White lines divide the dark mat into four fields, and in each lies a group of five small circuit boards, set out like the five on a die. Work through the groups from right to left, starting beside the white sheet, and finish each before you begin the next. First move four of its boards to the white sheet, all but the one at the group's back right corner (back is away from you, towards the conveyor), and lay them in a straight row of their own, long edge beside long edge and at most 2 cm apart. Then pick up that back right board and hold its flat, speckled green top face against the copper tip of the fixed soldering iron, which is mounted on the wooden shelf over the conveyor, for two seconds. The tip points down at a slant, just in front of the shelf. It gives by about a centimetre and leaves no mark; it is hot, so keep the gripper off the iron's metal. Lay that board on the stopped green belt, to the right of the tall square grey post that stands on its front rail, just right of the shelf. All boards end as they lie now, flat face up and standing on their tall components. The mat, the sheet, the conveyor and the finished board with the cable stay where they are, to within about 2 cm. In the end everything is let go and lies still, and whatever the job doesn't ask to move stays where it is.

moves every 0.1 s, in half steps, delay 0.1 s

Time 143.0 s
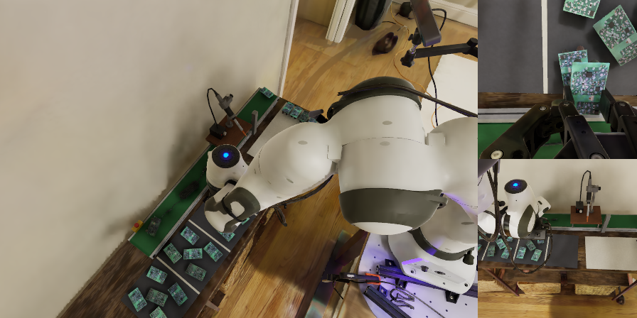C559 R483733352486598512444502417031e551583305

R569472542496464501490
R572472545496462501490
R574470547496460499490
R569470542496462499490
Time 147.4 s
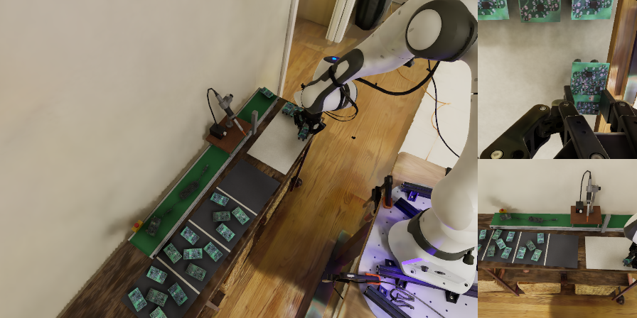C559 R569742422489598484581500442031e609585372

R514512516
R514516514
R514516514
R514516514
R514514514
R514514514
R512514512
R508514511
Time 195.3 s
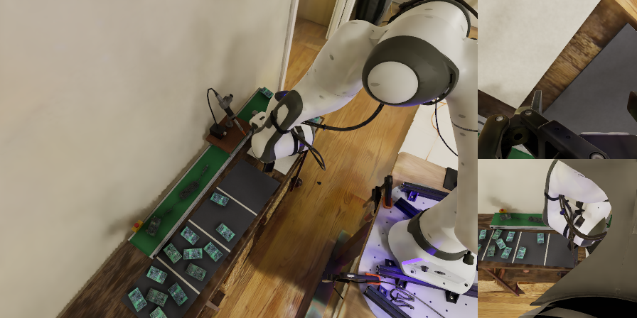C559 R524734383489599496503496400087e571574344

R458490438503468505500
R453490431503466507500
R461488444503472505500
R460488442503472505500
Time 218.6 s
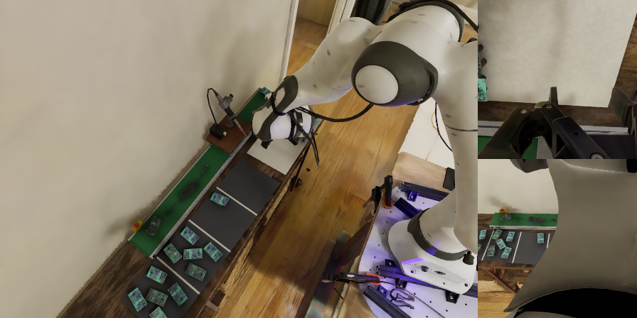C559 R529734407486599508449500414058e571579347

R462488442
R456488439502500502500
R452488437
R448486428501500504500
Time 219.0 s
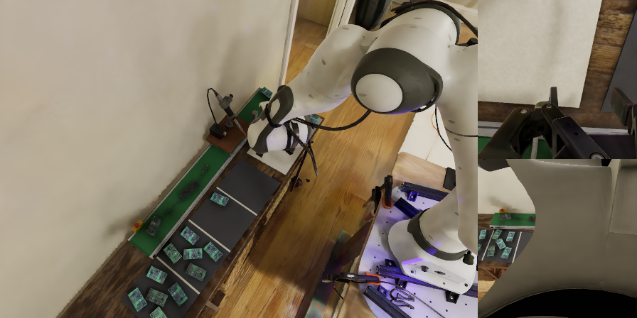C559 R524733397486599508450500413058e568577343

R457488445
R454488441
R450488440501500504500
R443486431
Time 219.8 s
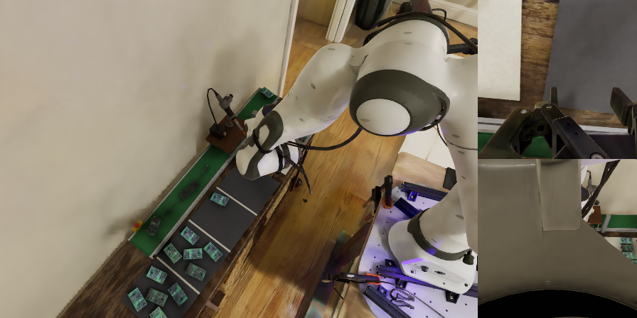C559 R511733379485599507453499412059e562577332

R452488455
R446488452502500502500
R440490451
R429490445501500504500
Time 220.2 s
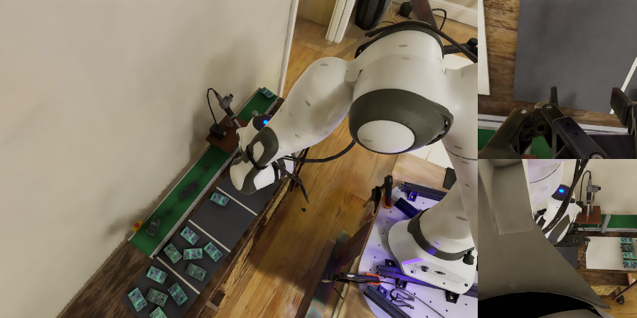C559 R504732370485599508455500411059e559576326

R439492461
R433496458
R433500458501500504500
R429504458
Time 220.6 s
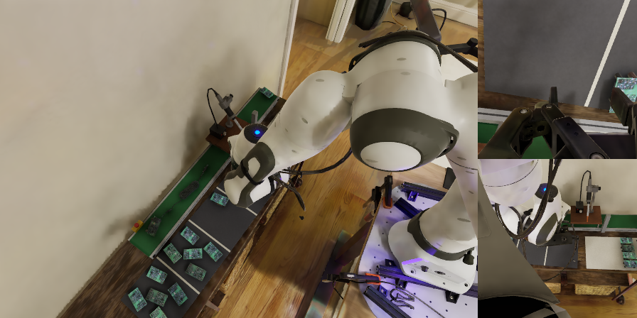C559 R497731361483598509456500410059e557576319

R436508465
R442516470
R448522479
R454526483
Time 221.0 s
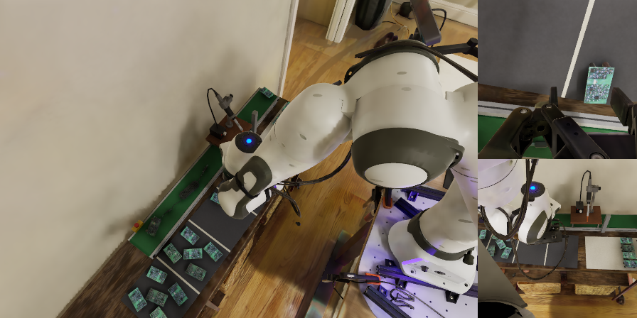C559 R491730354482598509457500410059e555577314

R455526488
R459524490500502502500
R462526495
R466528495
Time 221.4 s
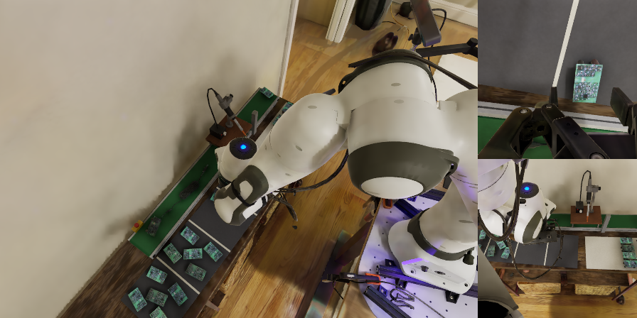C559 R487731352482598509457500410059e553579311

R468530496
R467530493
R469528494
R470524496
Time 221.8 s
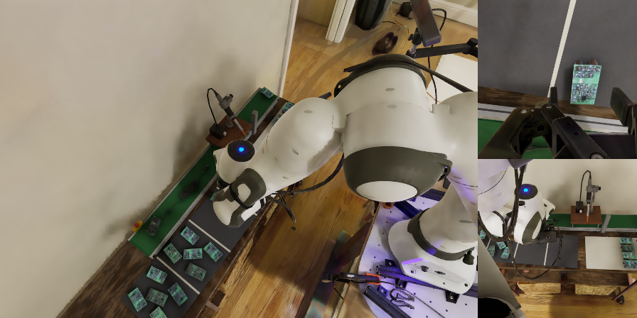C559 R486733351482598509457500410059e552581311

R472520498
R474516498
R474514498
R478512499
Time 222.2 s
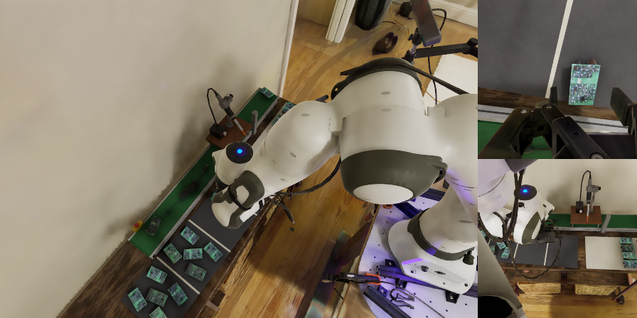C559 R485734351482598509456500410059e551582311

R484512498
R492508499
hold
hold
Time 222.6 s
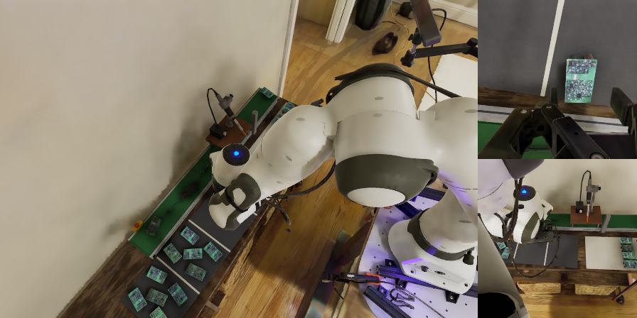C559 R483736350481598509455500411059e550584311

R502494500
R504494501
R504494503
R504494503
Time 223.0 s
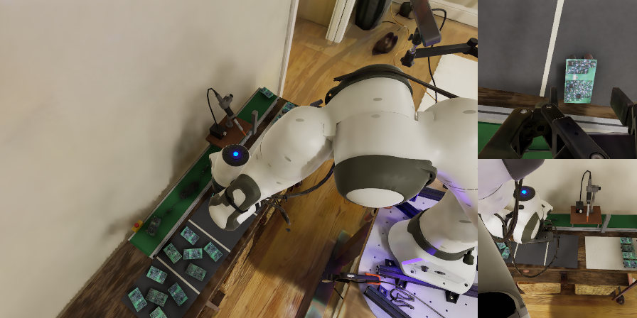C559 R482737350481598509456500410059e550585311

R504494503
R504494503
R504494503
R504494503
R504494501
R504496499
R505496497
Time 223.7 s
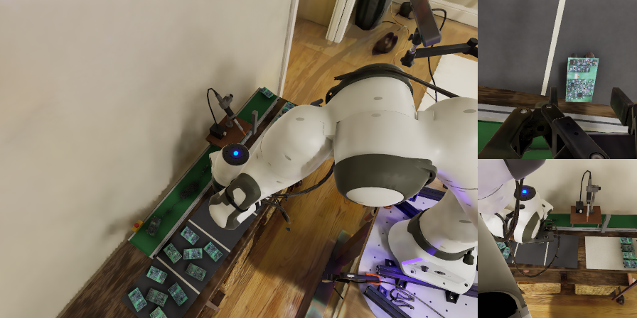C559 R482736351481598509456500410059e550585311

R505498497
R507498497
R507500497
R507500497
R503500496
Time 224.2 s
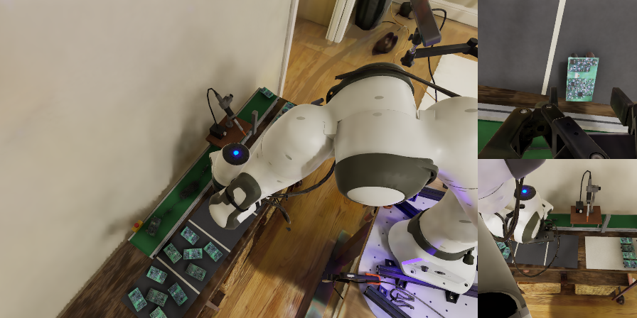C559 R483736351481598509456500410059e550584311

hold
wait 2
R494514499
R490526501
R490528503
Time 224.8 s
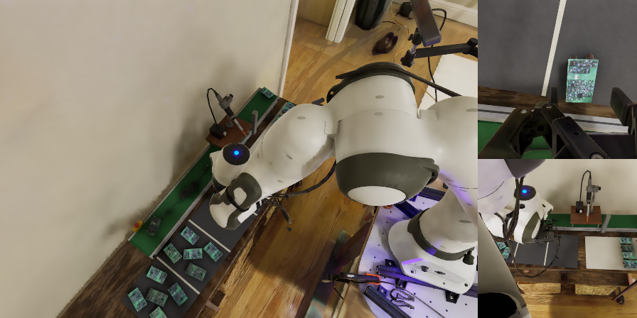C559 R483736351482598509456500410059e550584311

R489536505
R489544507
R487546508
R482540512
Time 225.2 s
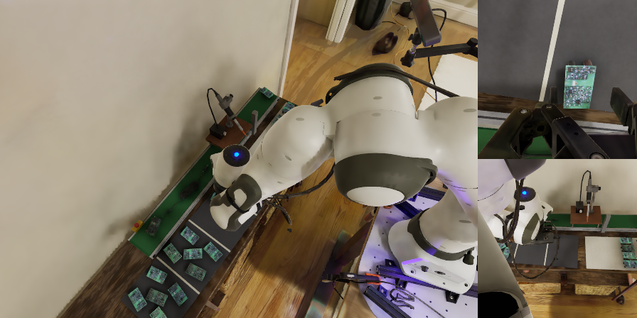C559 R484738349483598508456499410059e550585311

R480540513
R478538513
R478538513
R482536514
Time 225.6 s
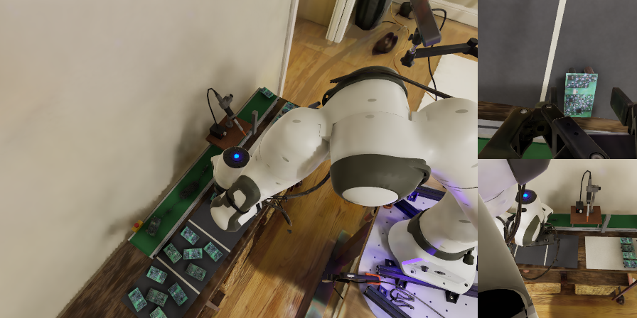C559 R484740349483598507456499410059e549587312

R486534512503500505500
R486530512503500505500
R484526512503500505500
R484524514505500505500
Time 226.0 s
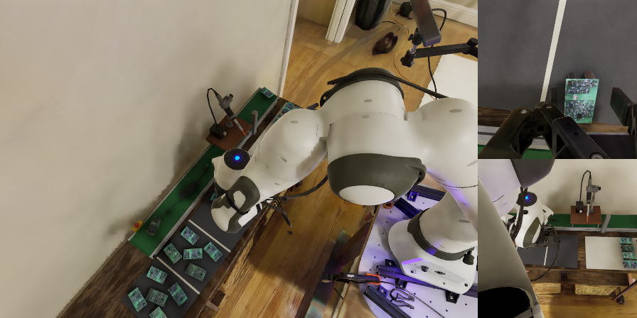C559 R485742349483598507455499411059e549588313

R482522514505500505500
R482522514
R484522512
R484520512
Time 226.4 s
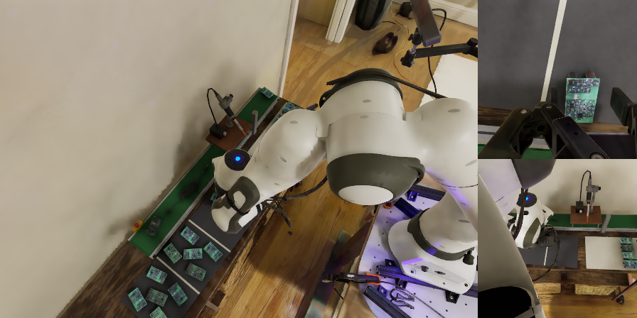C559 R484743349482598508455499411059e549589313

R489516508
R491510507
R495502503
R498496500
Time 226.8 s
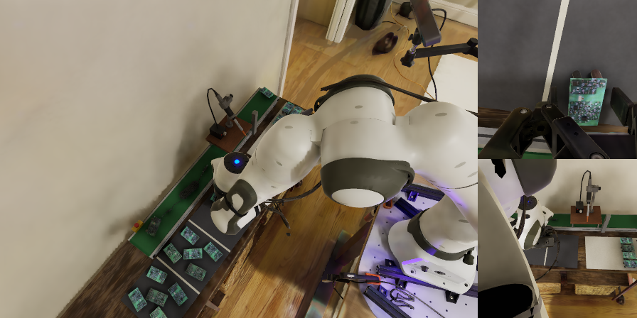C559 R483746351481598510455500411059e548592313

R500492498
R503492496
R505494497
R505494497
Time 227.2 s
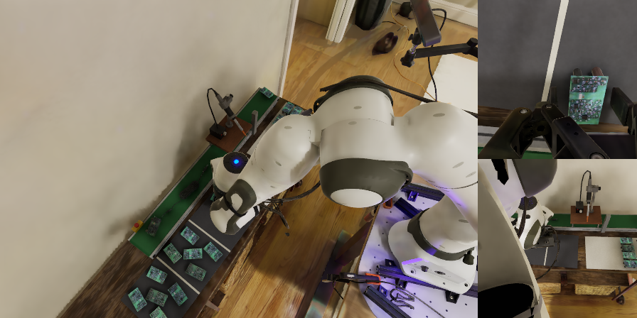C559 R482746351481598510455500411059e547592314

R505494497
R504494499
R504494499
R504494499
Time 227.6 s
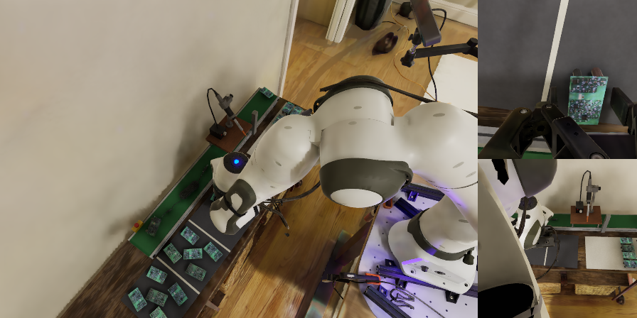C559 R482746351481598510455500411059e547592314

R505494497
R505496497
R507498497
R507498497
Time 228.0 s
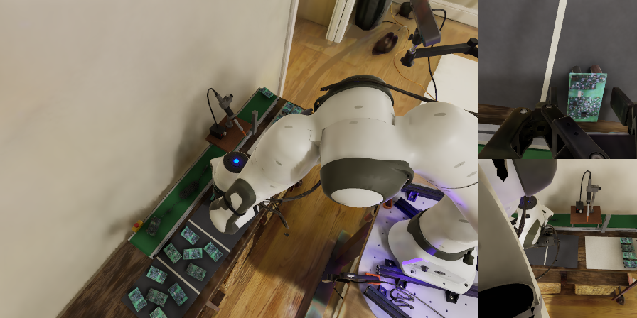C559 R482745351481598510455500411059e547592313

R507500497
R504500499
hold
hold
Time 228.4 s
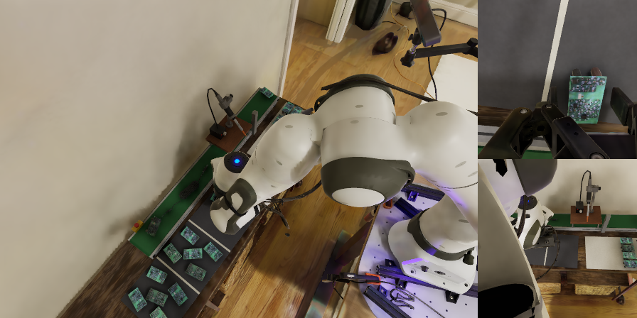C559 R483745351481598509455500411059e548592313

hold
hold
R500500500500500498460
R500500500500500498460
R500500500500500498460
